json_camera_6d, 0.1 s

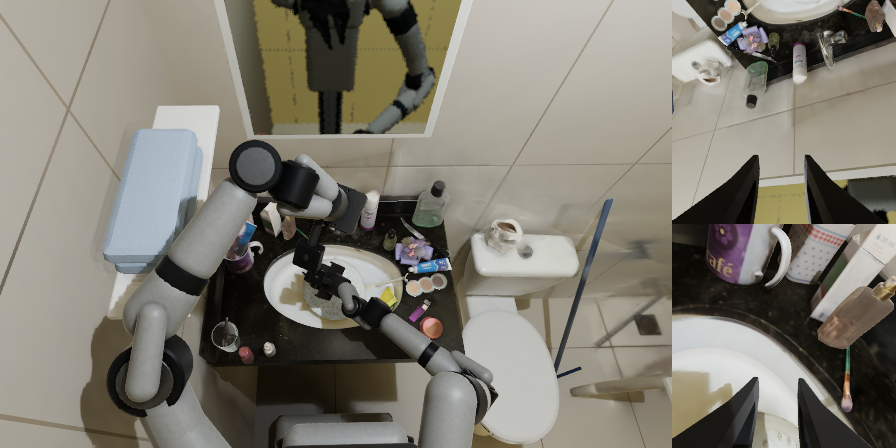R -79 129 1228, -75 -33 57, 43 -90 6, 24. L 9 -24 759, 21 10 97, -90 -36 23, 28. Camera 1196, 1 -49 -87
{"right": {"position": [-0.079, 0.129, 1.228], "rotation": [-0.492, -0.293, -0.820, 0.435, -0.899, 0.060], "gripper": 0.024}, "left": {"position": [0.009, -0.024, 0.759], "rotation": [-0.374, 0.927, -0.010, -0.903, -0.361, 0.233], "gripper": 0.028}}

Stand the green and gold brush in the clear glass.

{"right": {"position": [-0.079, 0.112, 1.245], "rotation": [-0.441, -0.454, -0.774, 0.546, -0.820, 0.170], "gripper": 0.025}, "left": {"position": [0.009, -0.024, 0.759], "rotation": [-0.374, 0.927, -0.011, -0.903, -0.361, 0.232], "gripper": 0.030}}
